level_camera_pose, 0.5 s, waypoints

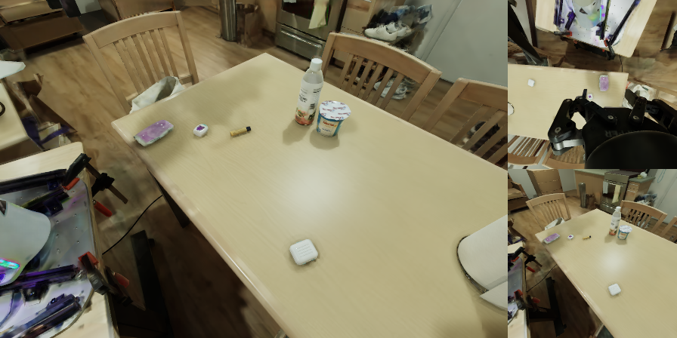R -347 159 493, 0 99 -13, -73 9 68, 87. Camera 526, 1 78 62, 100 -1 0
R413540373500599487427509568087

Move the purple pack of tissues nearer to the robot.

R415556378500599490426507567088
